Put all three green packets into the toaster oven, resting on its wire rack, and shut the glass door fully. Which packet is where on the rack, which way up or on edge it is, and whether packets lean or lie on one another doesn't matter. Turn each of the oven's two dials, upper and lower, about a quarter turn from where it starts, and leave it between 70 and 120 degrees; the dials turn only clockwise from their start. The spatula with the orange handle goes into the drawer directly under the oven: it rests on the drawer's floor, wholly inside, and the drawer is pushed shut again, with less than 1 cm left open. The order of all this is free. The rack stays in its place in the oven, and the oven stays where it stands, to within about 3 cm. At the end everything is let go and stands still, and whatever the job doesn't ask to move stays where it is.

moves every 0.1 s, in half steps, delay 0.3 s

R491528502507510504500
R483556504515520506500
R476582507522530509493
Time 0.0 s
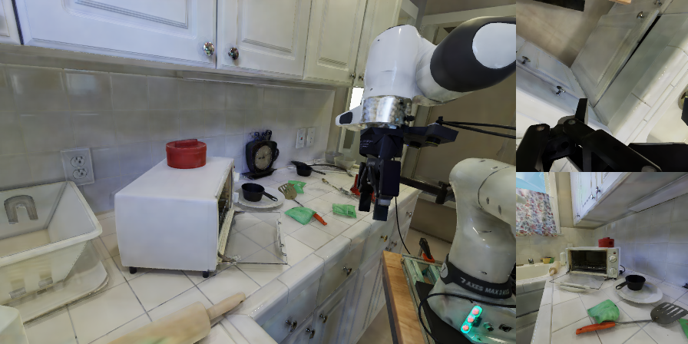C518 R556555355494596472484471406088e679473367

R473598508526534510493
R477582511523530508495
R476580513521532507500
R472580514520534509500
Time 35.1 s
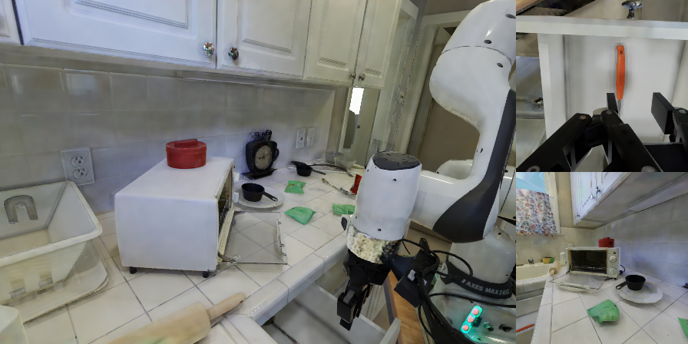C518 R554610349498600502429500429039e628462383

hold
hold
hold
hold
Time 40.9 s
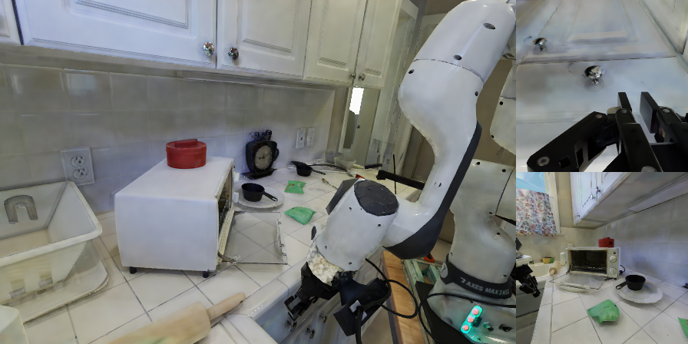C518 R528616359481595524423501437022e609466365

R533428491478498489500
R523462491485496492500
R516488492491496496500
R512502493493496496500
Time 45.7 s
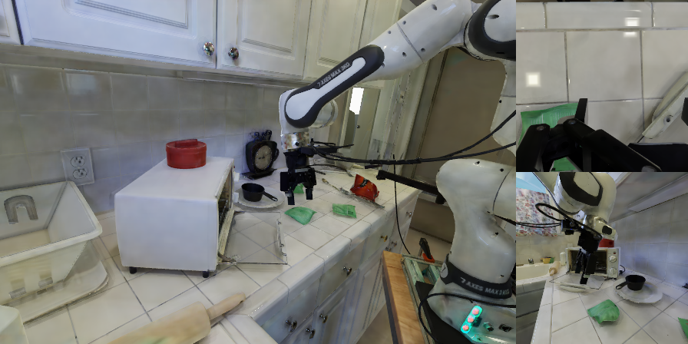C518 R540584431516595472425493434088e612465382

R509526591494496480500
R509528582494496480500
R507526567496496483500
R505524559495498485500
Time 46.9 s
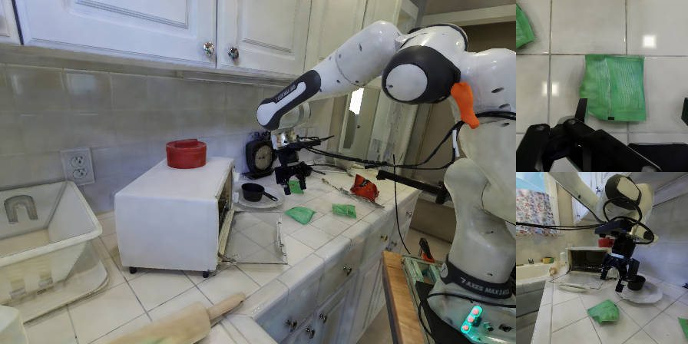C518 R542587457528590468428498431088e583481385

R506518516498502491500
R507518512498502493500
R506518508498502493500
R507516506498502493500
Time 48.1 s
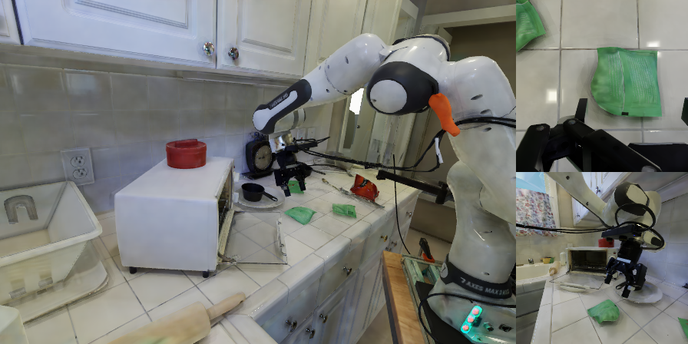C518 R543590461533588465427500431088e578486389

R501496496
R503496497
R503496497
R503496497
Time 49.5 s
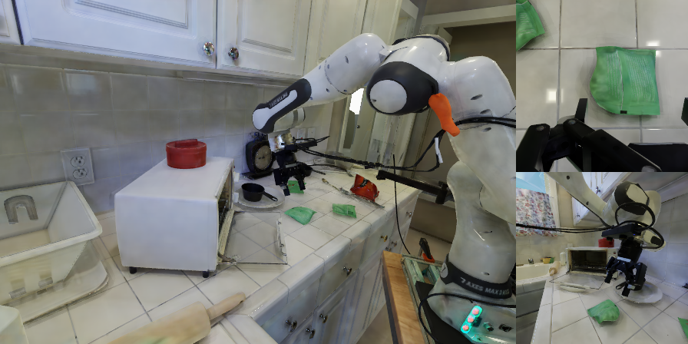C518 R543590461532588465427500432088e578486389

hold
hold
hold
hold
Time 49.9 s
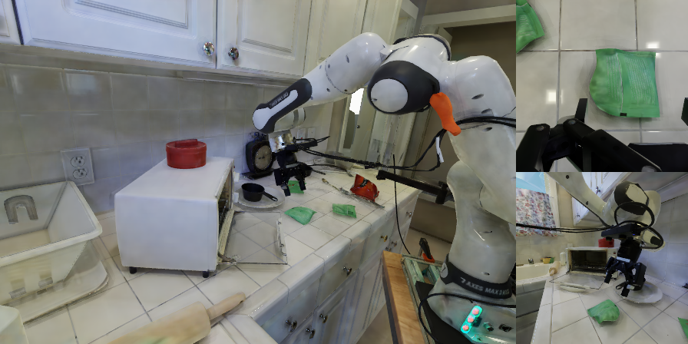C518 R543590460532588465427500432088e579486389

hold
R510520492
R519538482502504500500
R527560472
R533574467501506502500
R526576469
R517572473499504504500
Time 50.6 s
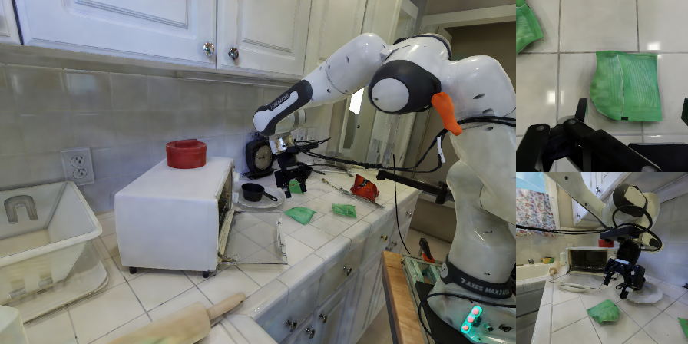C518 R545593459533588465427501432088e579485388

R507560481499504506500
R499550487499502506500
R495536495501502506500
R492526500
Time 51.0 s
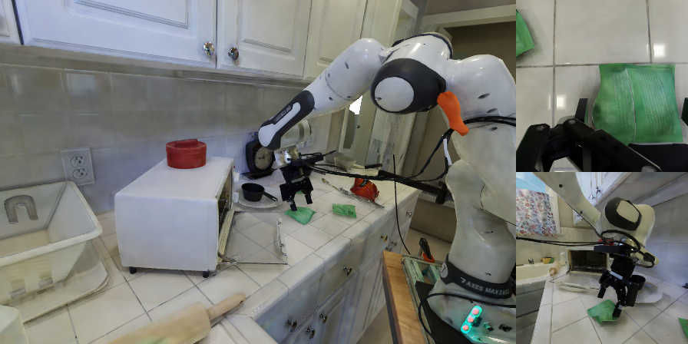C518 R550602455534588465426502433088e578485386

R491518504
R489514504
R489512504499500504460
R489512504499500504460
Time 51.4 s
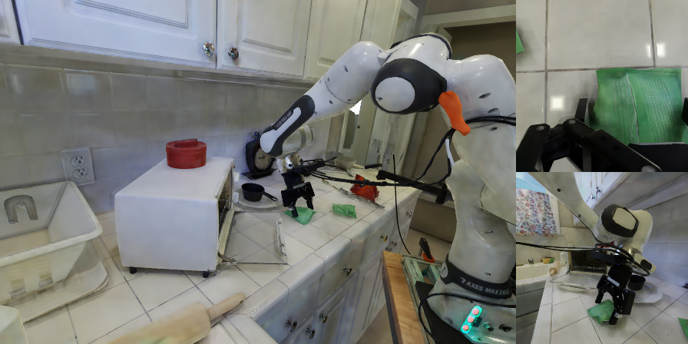C518 R551606453533588465425502434088e578485386

R491512504499500504460
R494510507500500502460
R499508506500500500460
R501508506500500500460
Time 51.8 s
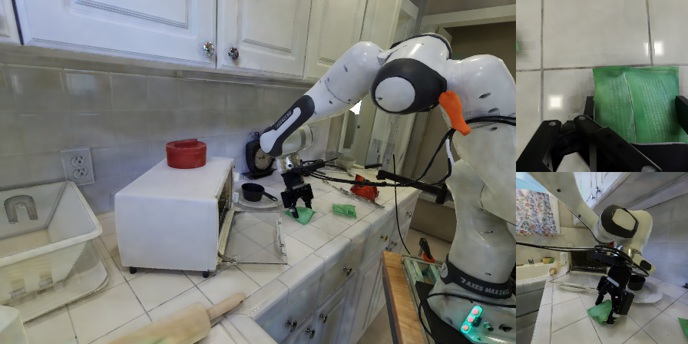C518 R550607453532588465425501434071e578485386

R501508506500498500460
R501508506500498500460
R501486506
R501464506
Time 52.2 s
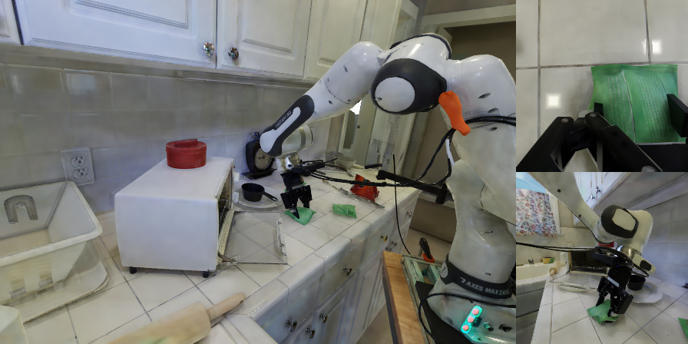C518 R549607453531589465425500434061e578486386

R501438506
R503410505
R504398499
R506394491
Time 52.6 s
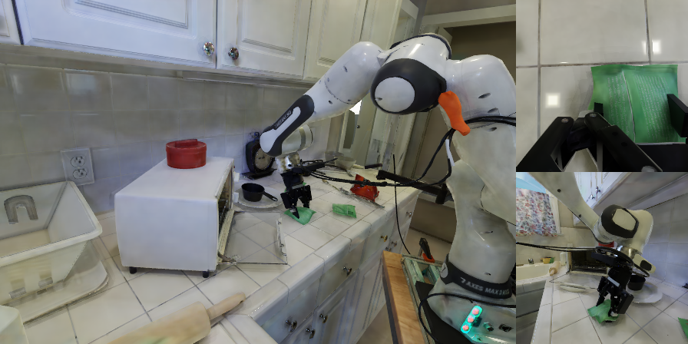C518 R549607453530589465425500434061e578485386

R507416487
R510440486
R511460486498504493490
R513470487499504494490
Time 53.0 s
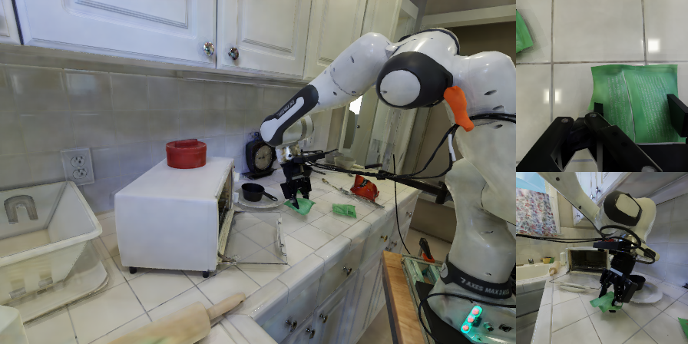C518 R548598456530589466426499433061e581483386

R509476490499502494490
R504482493
R501488496
R500494500
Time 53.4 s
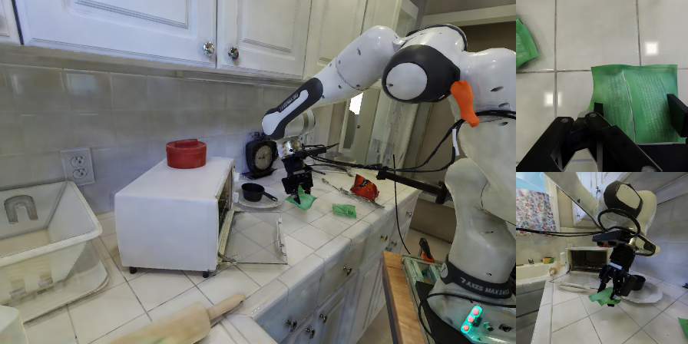C518 R549593454530589465425500434061e584480385

hold
hold
hold
hold
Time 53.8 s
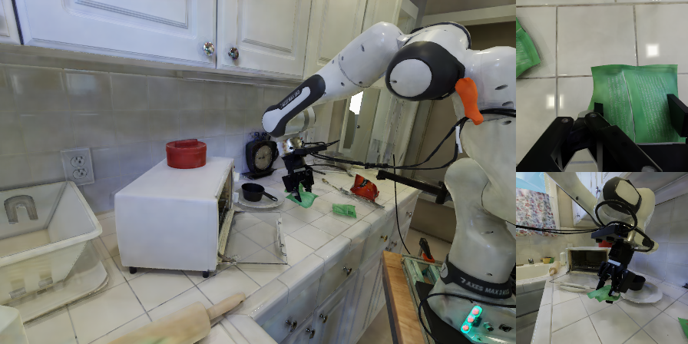C518 R549591454531588465425500434061e585479385

R488492489496514499490
R475480477493528496490
R461470466489542495490
R451466464486548497490
R449466465484552496490
R449470465484554496490
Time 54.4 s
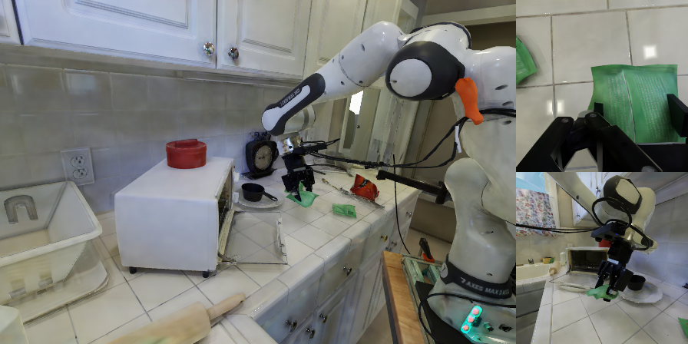C518 R548589451531587461421501439061e585479385

R449476465482554496490
R447480465482554498490
R447486465482554498490
R447490463482554498490
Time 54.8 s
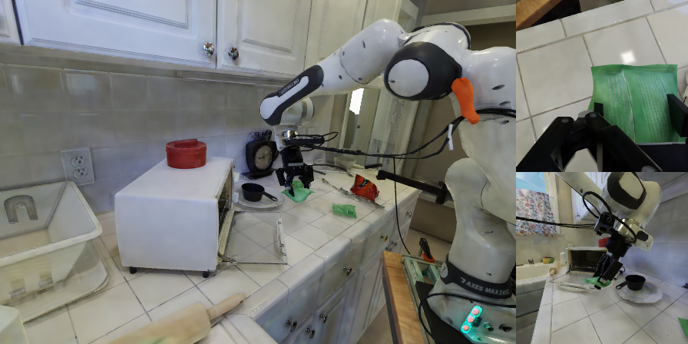C518 R542583445522583449408500461061e585479386

R447494463482554500490
R448498459481554502490
R451502457481556504490
R453502456480558506490
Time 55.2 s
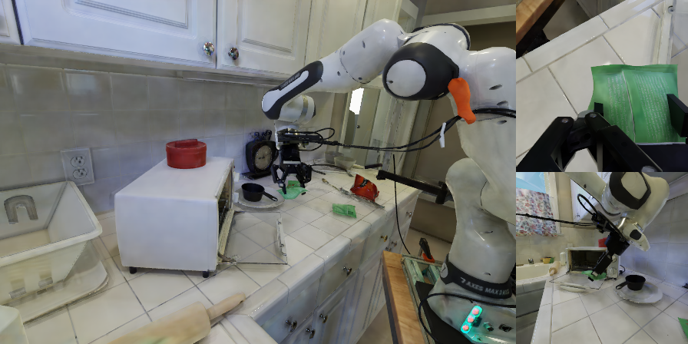C518 R535580439509578438401500486061e586479387

R451502455482558506490
R451502455484558508490
R450502453486558509490
R451502453486560509490
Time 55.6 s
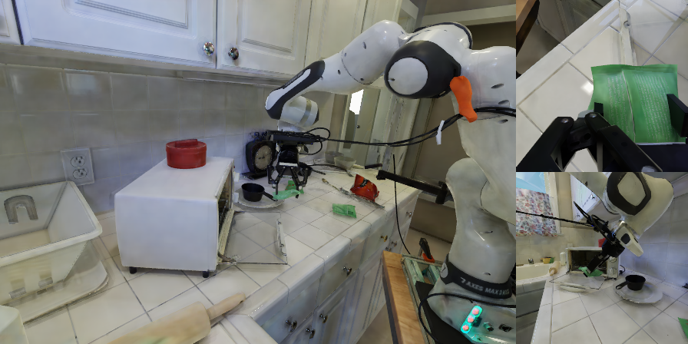C518 R528580433493572431401501511061e587478387

R452500452486560509490
R456500452485560511490
R457498455485560513490
R459498455485560513490
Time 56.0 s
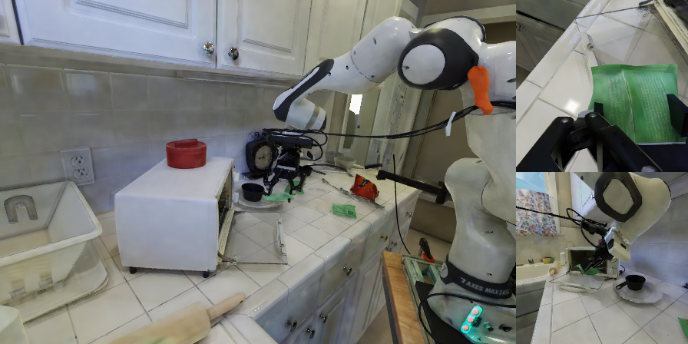C518 R520580427471566431408500539061e593474385

R461496456485560513490
R463494456487560513490
R463494458487560513490
R465492457487560513490
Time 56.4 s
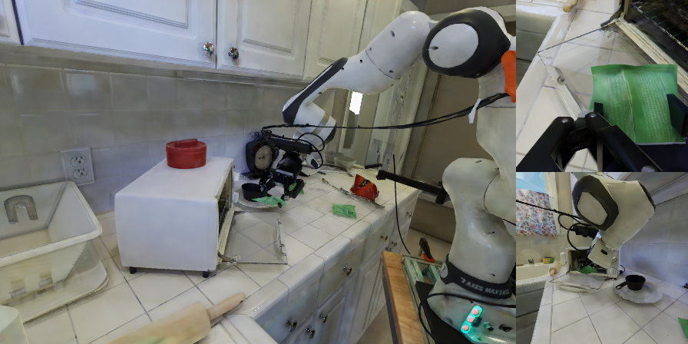C518 R513580421452560436420499559061e600469383

R463494456486558515490
R459496455486558515490
R449500457490550514490
R442508459493542513490
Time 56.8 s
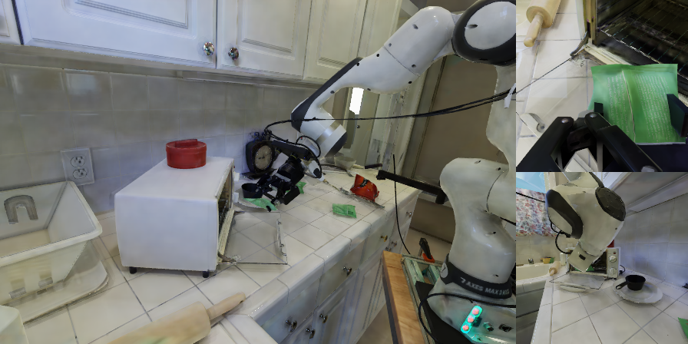C518 R505579415432552449439498579061e610465382

R439512465496534509490
R432520474500524508490
R426528482503516505490
R416534488505510503490
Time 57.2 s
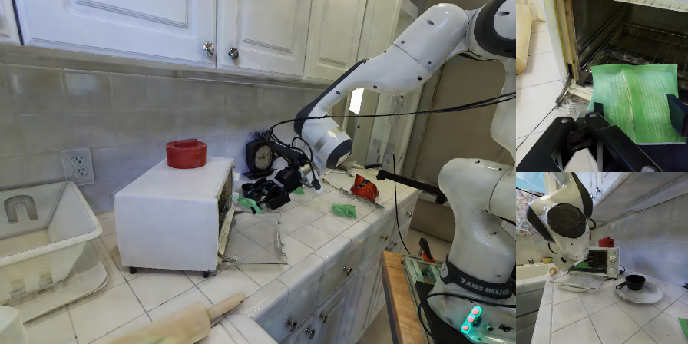C518 R495576407417541462459501591061e613464381

R433536498506508501490
R427540497506506501490e418534466
R425540494504506501490e419536468
R423536496504504501490
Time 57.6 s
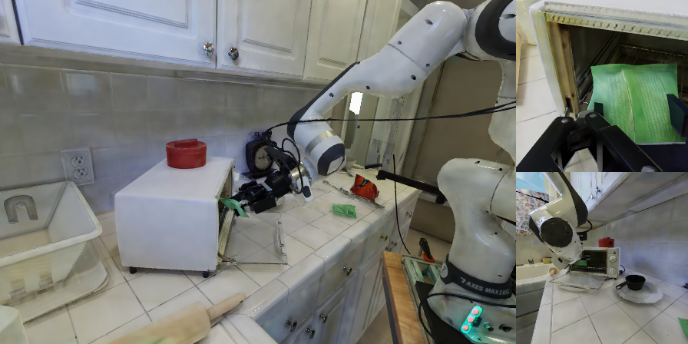C518 R484575401413535467465502594061e608465377

R436536503504504501490
R445538507504506499490
R454538512503508497490
R460536513501508496490
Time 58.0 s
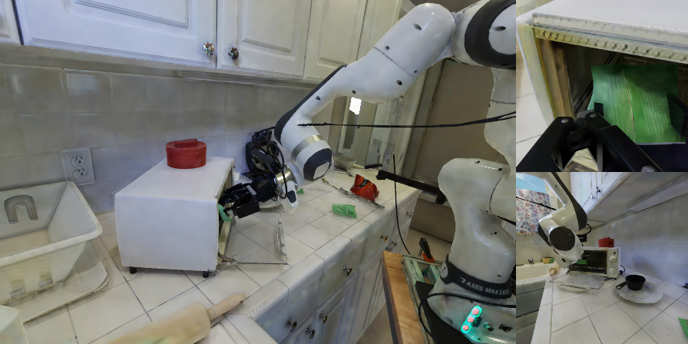C518 R473576396412533466464500593061e599469372

R466534512501506496490
R470534513501506496490
R474534514501508496490
R476532515501508496490
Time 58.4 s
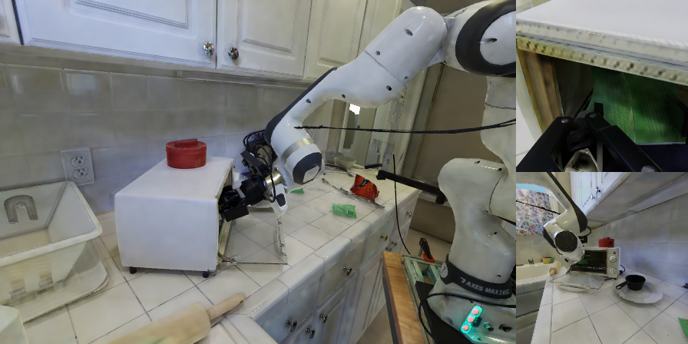C518 R468577394412533466464500593061e594472370

R478532515501508496490
R480532516501506496490
R486532517501508494490
R490532518501508494490
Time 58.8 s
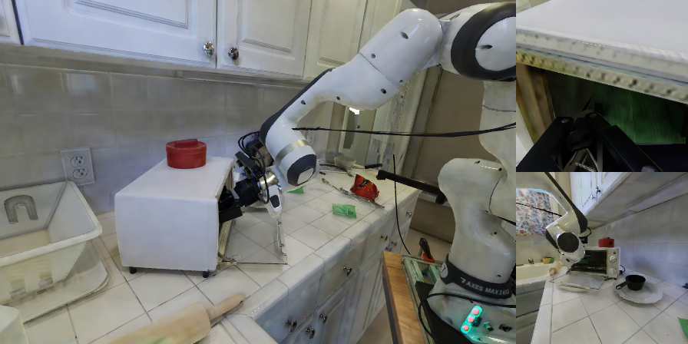C518 R464577393412532466464499593061e592473369

R495532519501508496514
R497530522501508496514
R499530520501508496514
R499530520501506496509
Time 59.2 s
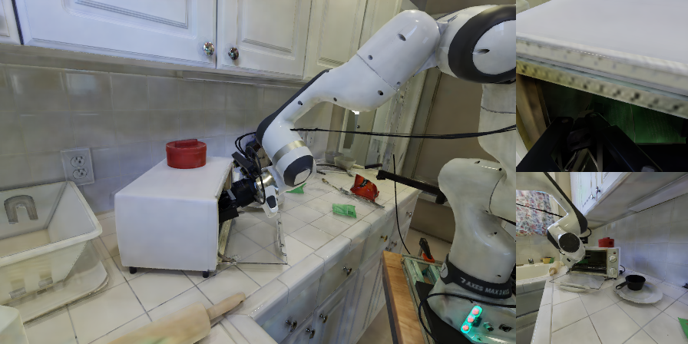C518 R462577393412532466464499593061e590474368

R499530512501506496500
R499528512501506496500
R499520512
R500510510
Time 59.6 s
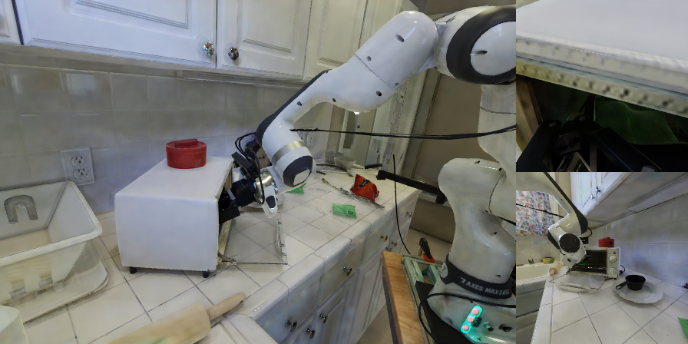C518 R462578394411532467465500594075e590475368

R498502508
R499496506
R500496502
hold
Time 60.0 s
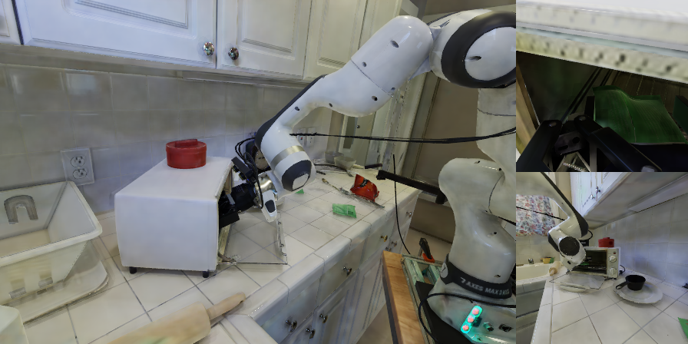C518 R462582395411534469467501594075e588476368

R502498499
R502498499
R502498499
R502498499
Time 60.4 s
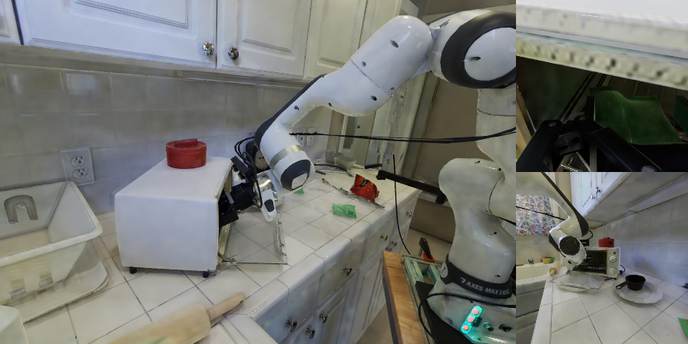C518 R461582396411534470468500595075e588476368

R502498499
R502498499
R504498499
R504498499
R504498499
R504498499
R504498499
R504498499
R504498499
R502496499
R502496499
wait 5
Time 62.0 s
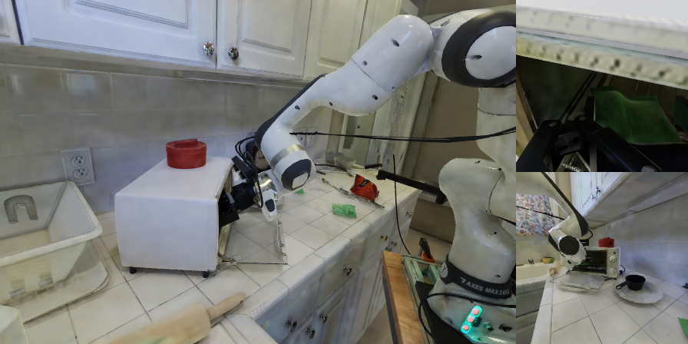C518 R462581395411534470468500595075e588476368

R527496508
R555490519
R561488521
R576480526
R586476529
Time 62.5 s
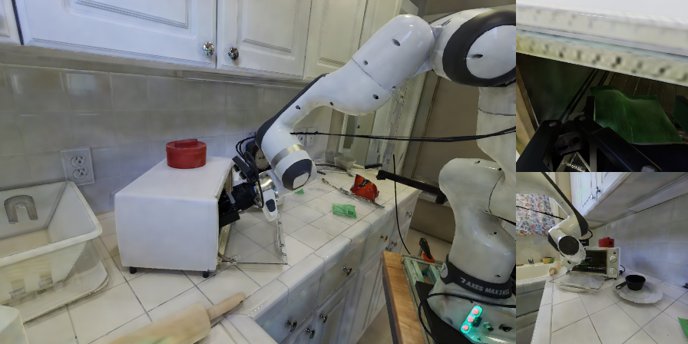C518 R463581396411534470468500595075e589475368

R596474529
R575476520
R578474519
R580474519
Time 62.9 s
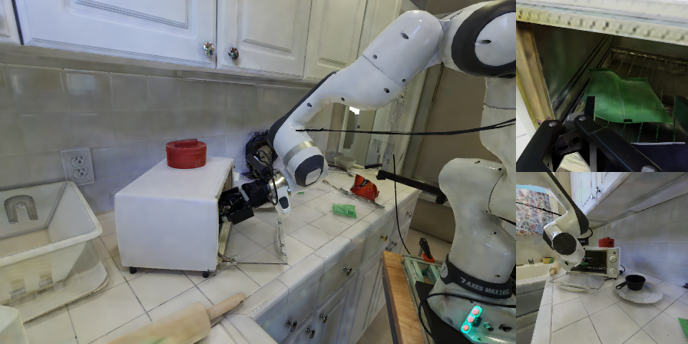C518 R474580401411535471469499595075e596470372

R589476523
R571478521
R574478526500496500500
R579480529500492498500
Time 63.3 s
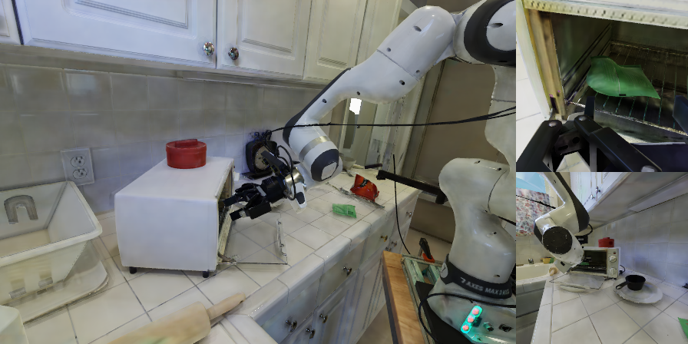C518 R485578404411535470468499595075e605466377

R588482535501492496500
R567482528499494498500
R568486533499492496505
R571492538500488492505
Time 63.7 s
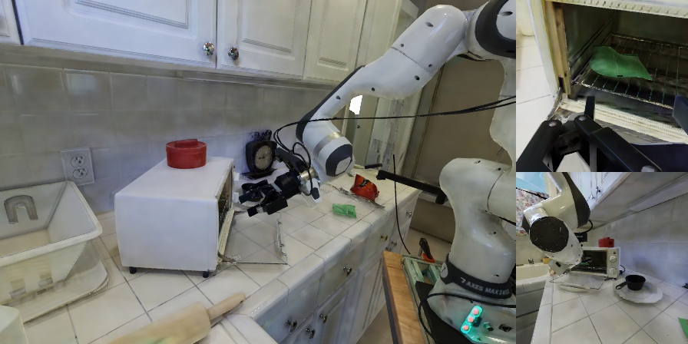C518 R494577407412536469466499594075e614464381

R581498548501484488500
R560498541498490489500
R562498543498488489508
R564504542499484487508
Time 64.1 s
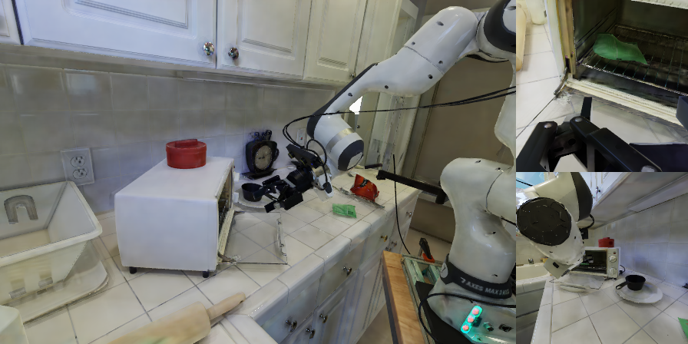C518 R506576413415540464460497592080e624463386

R574510551502478484506
R556506542499484487500
R556504548499484487500
R560504551502482484500
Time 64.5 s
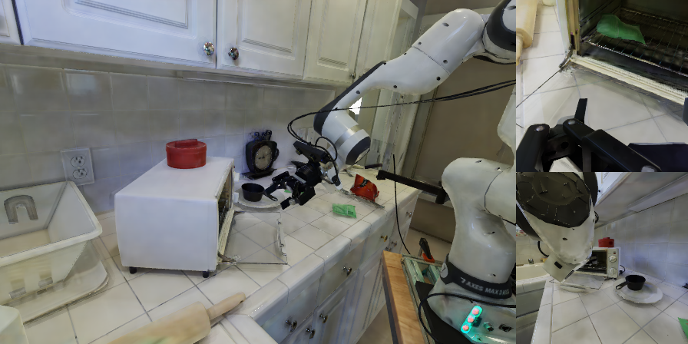C518 R515577418420545461454496589088e629462388

R570508558502478482500
R554506550500484484500
R557510553502484484500
R565516557503482480500
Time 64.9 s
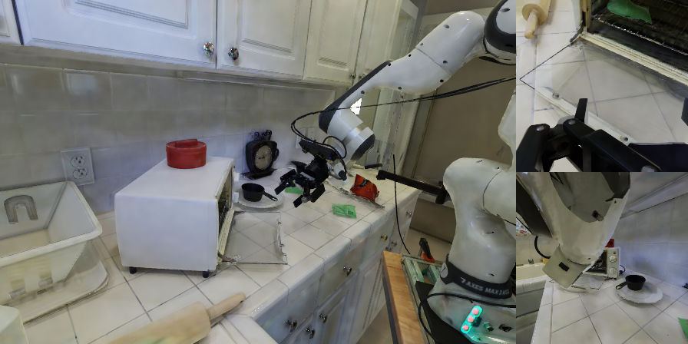C518 R524578424426550455446496584088e631462389

R575522563506478477500
R559520555503484478500
R562520558505484479500
R569522557508480477500
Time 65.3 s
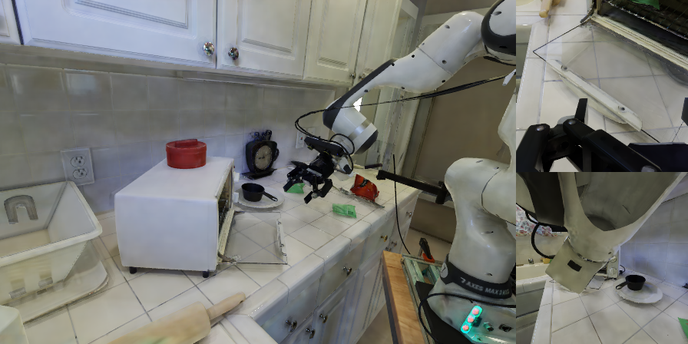C518 R533578430432554451439495579088e632463390

R581522565508476475500
R565518555507482479500
R570518560507480479500
R576518559509478480500
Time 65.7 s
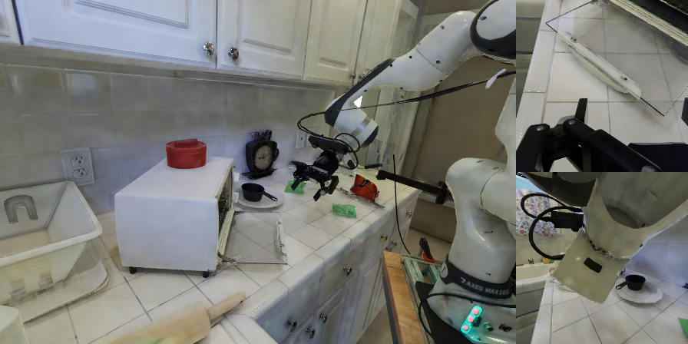C518 R541579437440560448432495573088e629463390

R587518566511476478500e433514513
R571516556509480480500
R573514556509480480500
R577514557509478480500
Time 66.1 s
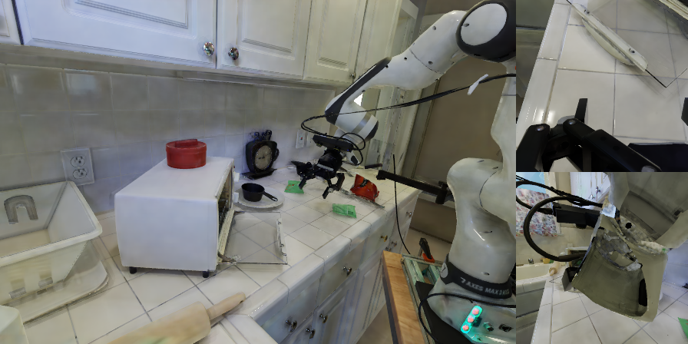C518 R550581443447566447426495567088e624464391

R586514564511474478500
R570512552507480479500
R573514555509480480500
R579518558509478478500
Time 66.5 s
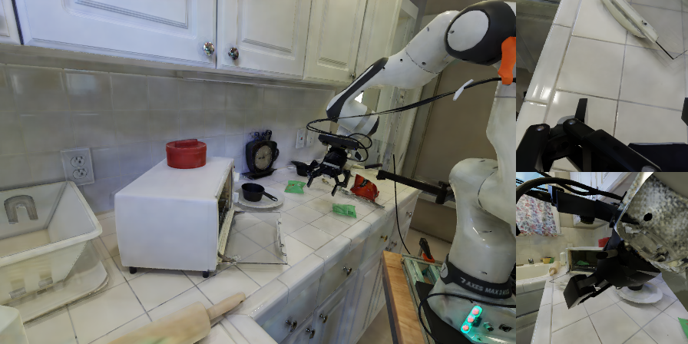C518 R560582451455572447420494559088e621464392

R591520565511476478500
R576514553507482479500e452520521
R578516554509482480500e454522522
R580518554509480480500
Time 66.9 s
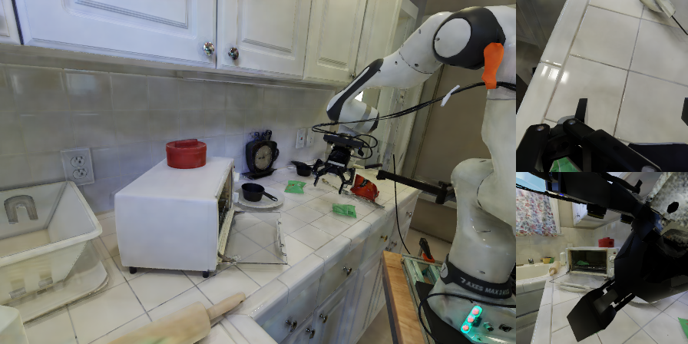C518 R568583457463577448414493551088e617466394

R581520556511478480500
R572518550509480481500
R565518546506484483500
R558516543506486483500
